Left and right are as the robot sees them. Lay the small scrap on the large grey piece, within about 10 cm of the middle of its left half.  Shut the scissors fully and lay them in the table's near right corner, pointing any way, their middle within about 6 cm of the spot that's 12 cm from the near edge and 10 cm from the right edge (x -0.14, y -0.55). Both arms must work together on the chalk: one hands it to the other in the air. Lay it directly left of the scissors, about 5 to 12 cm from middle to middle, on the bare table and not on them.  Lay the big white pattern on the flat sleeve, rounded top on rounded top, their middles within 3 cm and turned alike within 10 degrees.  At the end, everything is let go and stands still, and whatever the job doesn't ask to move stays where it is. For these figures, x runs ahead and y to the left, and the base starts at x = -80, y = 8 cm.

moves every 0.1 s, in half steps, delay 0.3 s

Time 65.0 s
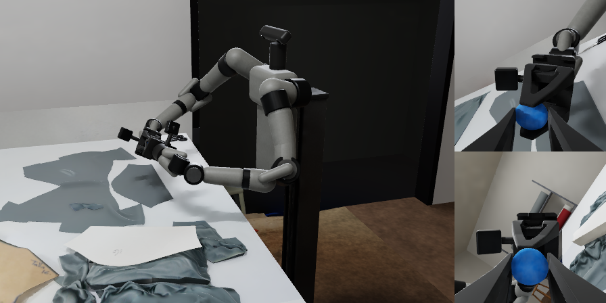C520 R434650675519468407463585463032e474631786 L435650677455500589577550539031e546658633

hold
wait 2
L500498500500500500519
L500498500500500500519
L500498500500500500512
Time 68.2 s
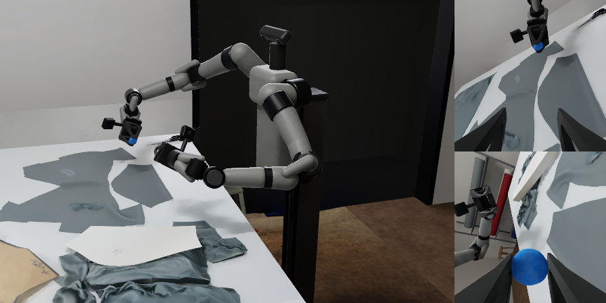C520 R412665721525521406460591510032e471614789 L447651655449512585574557536050e561651624

R489514575524502510500 L522502472489494500500
R492518572524500510500 L521500474489494500500
R494520573526500510500 L523498475490496503500
R499518573525502512500 L523502475492494503500e526494500
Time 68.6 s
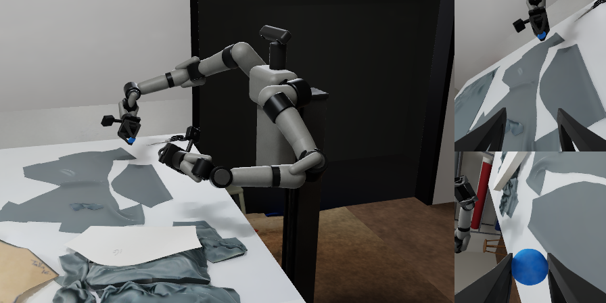C520 R409668733524537410456587523032e471610789 L451652649445516582571561536050e565649623

R499520577527504513500e523484535 L520504476493494501500
R504518577525504512500e526484536 L522502477491494501500
R509524579525502512500 L523500475491494501500
R513526581525504512500 L520500476491494501500
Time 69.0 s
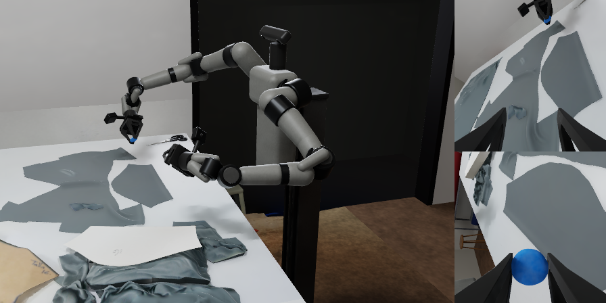C520 R408673747520554418449577538032e474607794 L455652643441521578569564535050e571647622

R515524575525506512500 L522504479493494501500
R518520574523506513500 L522502477493494501500
R520520575523506513500 L522502479493494501500
R522520578523508513500 L522502479493494501496
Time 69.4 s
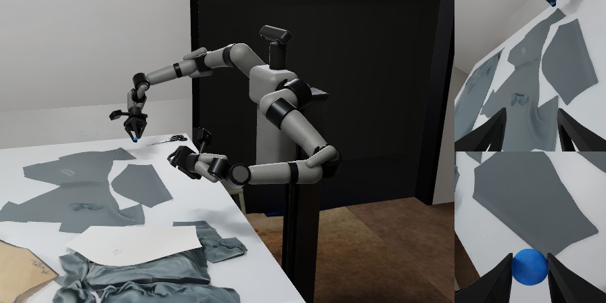C520 R409677761513569428443564552032e479603800 L460652637437525574567566534050e576645622

R526520575523508513500 L522502479493494501500
R527520573523508513500 L522504479492494499500
R529520572523508513500 L523504479492494499500
R532518571523510513500 L523504479492496499500
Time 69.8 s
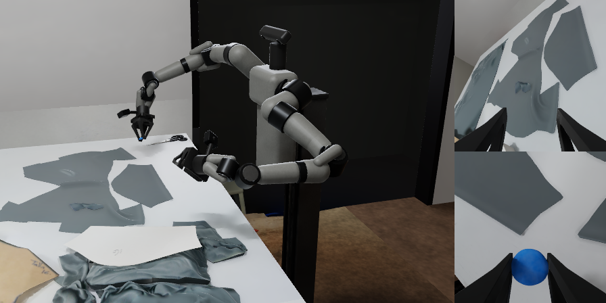C520 R413682774502580440440549563032e486597805 L464652630433528568564569534047e580646623

R534518572523510513500 L522506479494494500500
R534518570520510515500 L522504477494494500500
R537518569520512515500 L523506475494494500500
R541518568521512513500 L523506475494492500500
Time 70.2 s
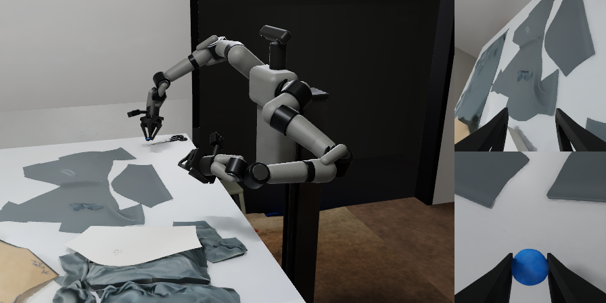C520 R418686788490588453440532573032e493590809 L468653625429532563562571533046e584647626

R524508542512506507500 L513504484496494499500
R525508540511508509500 L515506484496494499500
R530514549518510514500 L520508478494494500500
R546520564521514513500 L522508472492492499500
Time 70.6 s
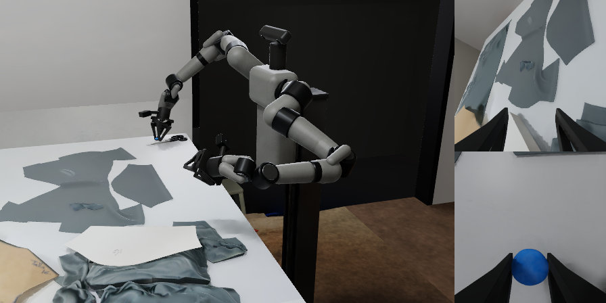C520 R425691800479592466443517581032e499585810 L472653620426534558560573533046e587648628

R533526552513510510500 L527510466492490499500
R523534535509506506500 L531508461490488498500
R514538519 L535510456490486498500
R508538507 L534510458491486496500
